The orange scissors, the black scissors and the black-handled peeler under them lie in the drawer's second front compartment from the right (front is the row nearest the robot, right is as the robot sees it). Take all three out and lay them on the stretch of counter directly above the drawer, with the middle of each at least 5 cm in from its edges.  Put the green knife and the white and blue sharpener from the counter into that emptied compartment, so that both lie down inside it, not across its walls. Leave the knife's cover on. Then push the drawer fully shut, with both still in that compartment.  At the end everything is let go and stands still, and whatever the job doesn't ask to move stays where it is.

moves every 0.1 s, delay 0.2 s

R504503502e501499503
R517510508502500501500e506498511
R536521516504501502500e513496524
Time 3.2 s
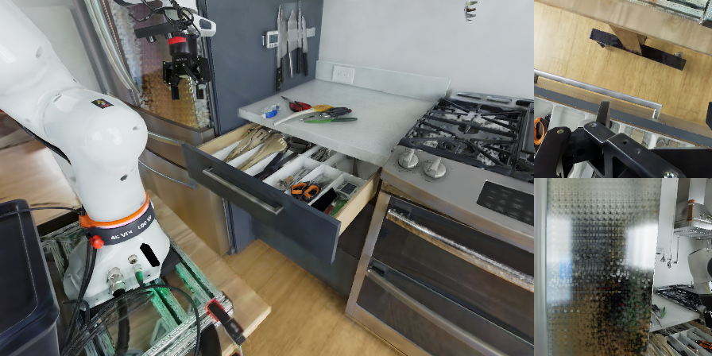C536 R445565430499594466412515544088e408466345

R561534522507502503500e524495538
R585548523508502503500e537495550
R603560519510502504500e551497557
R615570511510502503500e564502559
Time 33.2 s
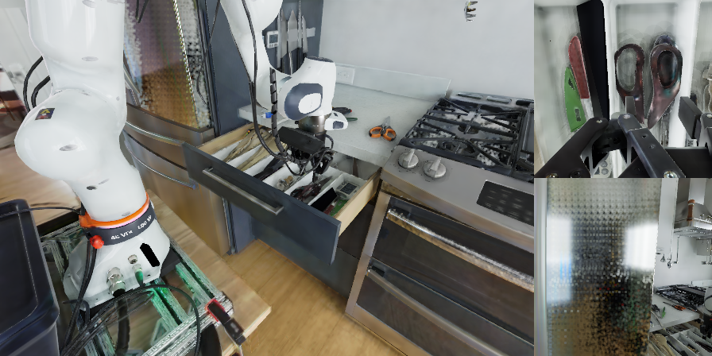C536 R532625420499600501428498570045e465478371

R505499497
R505499497
R504500497499502498500
R504500497499502498500
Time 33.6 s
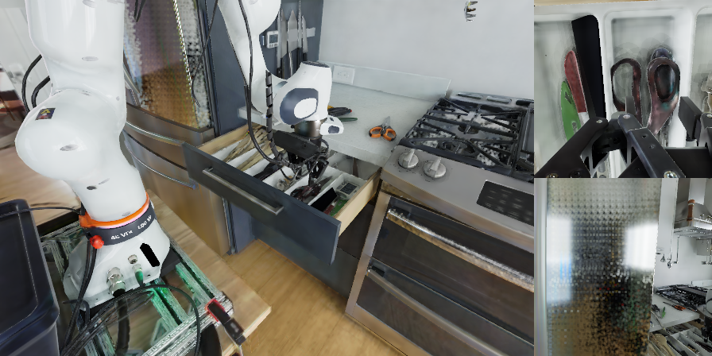C536 R529627418498600501429498570045e465478371

R504500498499502498500
R506499499
R508497500
R510496500
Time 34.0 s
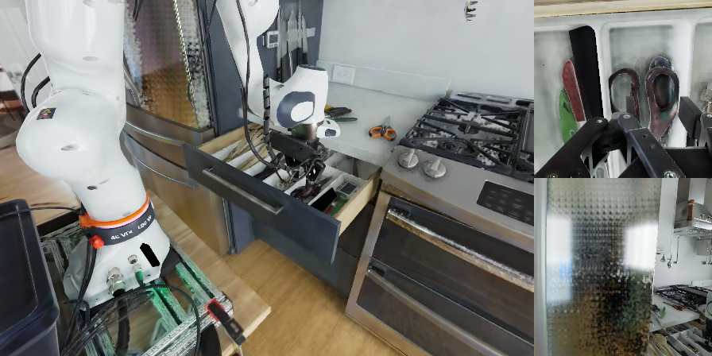C536 R527628417498600500430499571045e465478371

R511495501
R512495501
R512495501
R512495501
R511495502
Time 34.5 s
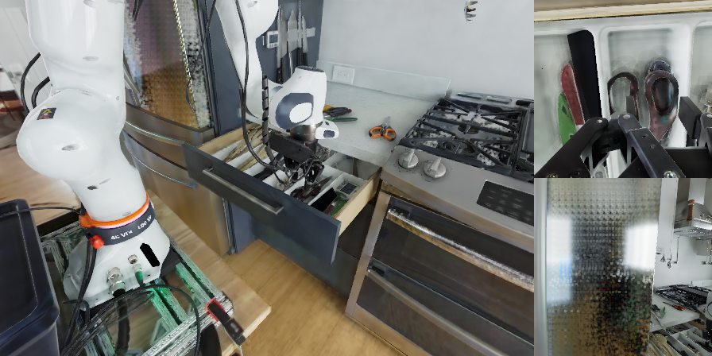C536 R526629416499600500430499571045e464477371

R509496503
R506498503
R503500502
hold
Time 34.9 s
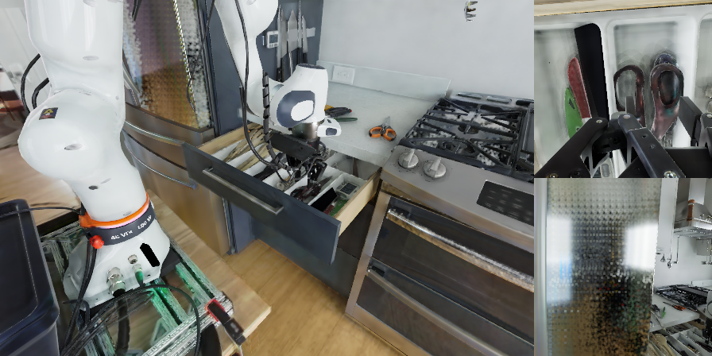C536 R529627417501600500430500572045e464477371

R499502499
R499503499
R499503499
R499503499
R499502500
hold
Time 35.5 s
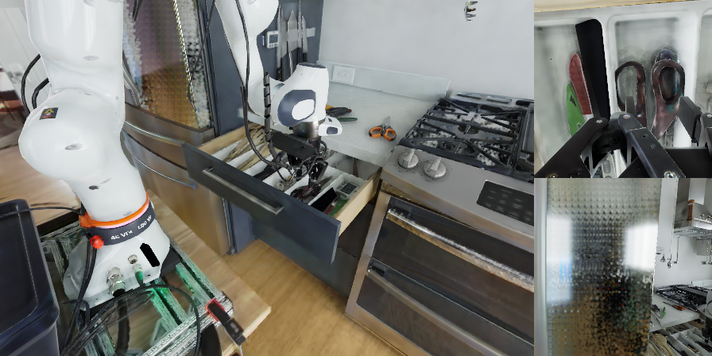C536 R529627417501600500431501572045e464477372

hold
hold
hold
hold
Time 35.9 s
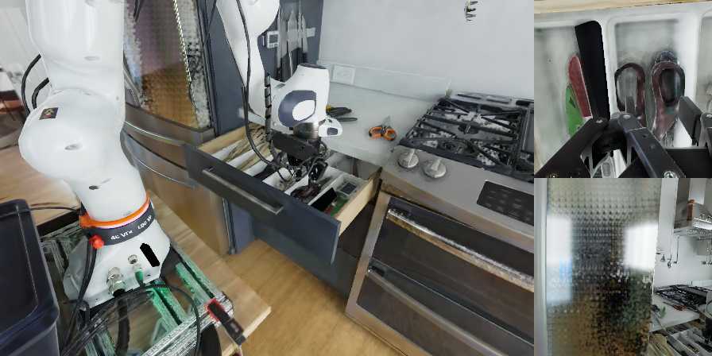C536 R529628417500600500431500572045e464478372

hold
R499506500500497499500
R498512500499494498500
R498519500500493497500
R500524501500493496500
R501525502501496496500
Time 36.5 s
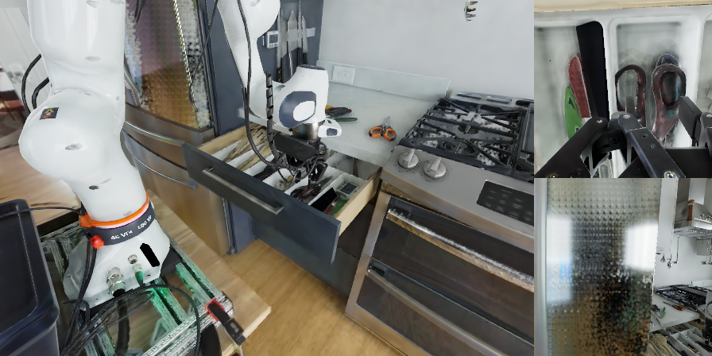C536 R529629416500600498428502569045e465478372

R502524502502498497500
R502520503502500498500
R504514503502500498500
R505511504502500497500
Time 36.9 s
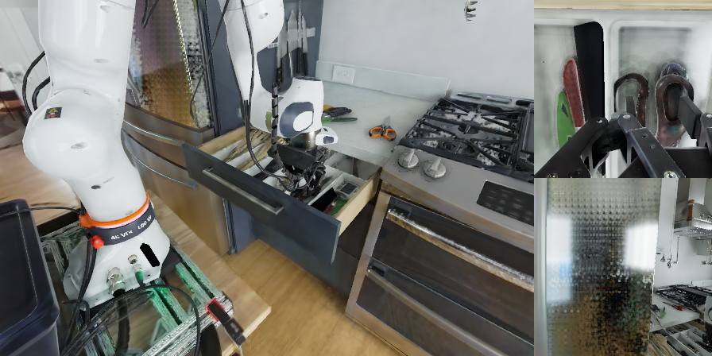C536 R528636416502600497425503566045e469481374

R505510504503500497500
R504510504503500497500
R504511503503500498500
R504510503
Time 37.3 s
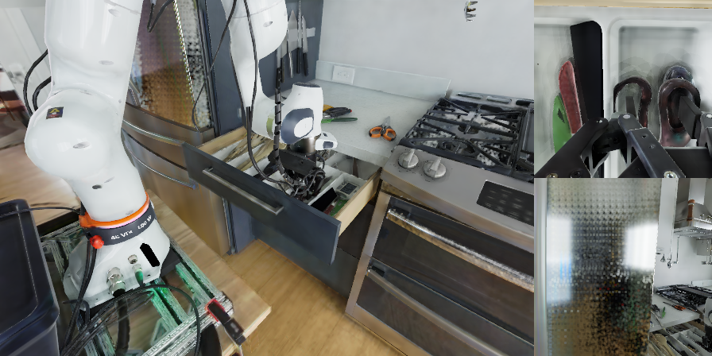C536 R528639416502600497425503566045e471483376

R504507504
R504505504502500498500
R504502504502500498500
R503501503502500497500
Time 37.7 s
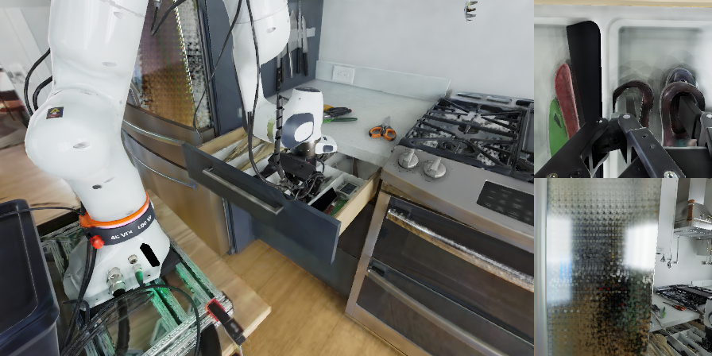C536 R528642416502600497425503566045e473485376

R503501503502500497500
R502501503502501498500
R501501502
hold
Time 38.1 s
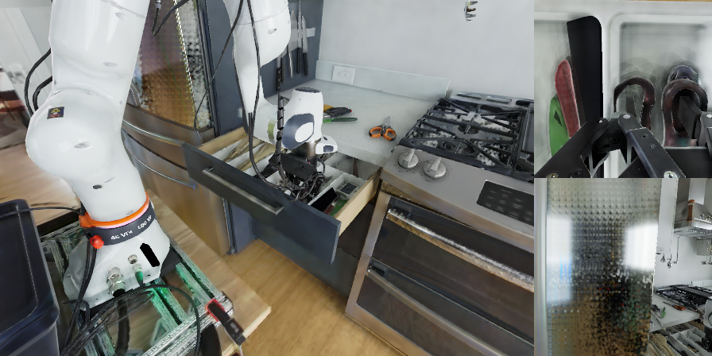C536 R529642416503600498425503566045e473485377

hold
hold
R498499499
R498499499
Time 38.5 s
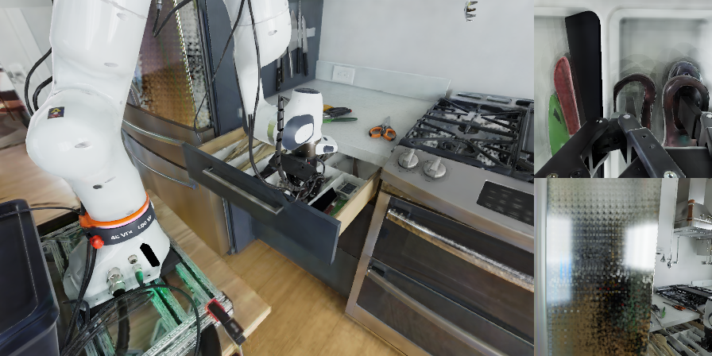C536 R530642417504600499425503566045e473486377

R498499499
R498499499
R499499499
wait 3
R500498500500500500460
R500498500500500500460
R500498500500500500460
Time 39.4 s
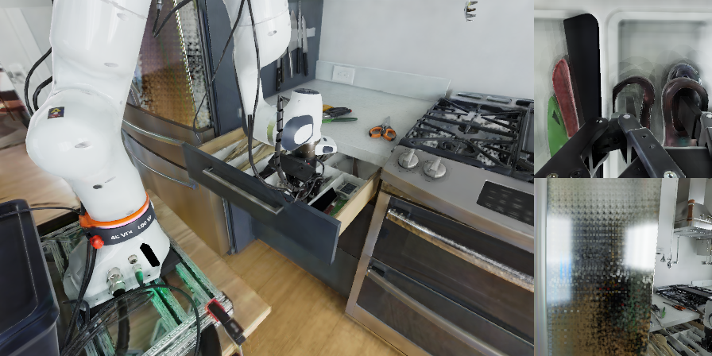C536 R529643417503600499425503566043e473486377

R500499499500500500465
R500499499500500500465
R500499499500500500465
R500499500
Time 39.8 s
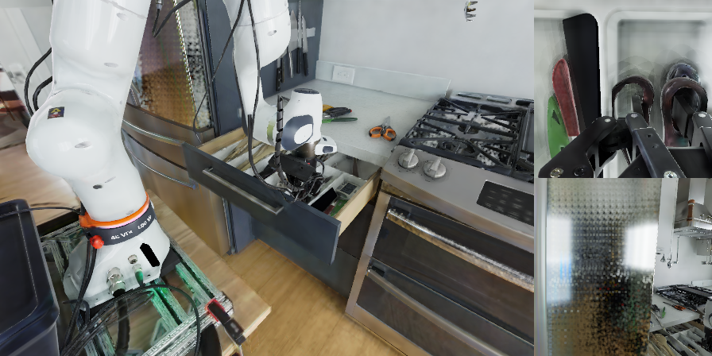C536 R529643417503600499425503566034e473486377

R500499500
R500499500
R500499500
R499490499
R499480499
R496464496501500499490
R494449494502499499490
R491435490503499499490
R488427486503499499490
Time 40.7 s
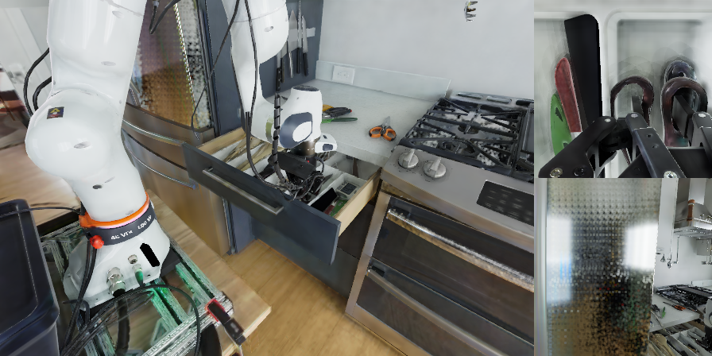C536 R529639417504600500426503567034e470483375

R485425485503498499490
R484425486502498499490
R486429489502497499490
R488431493502497499490
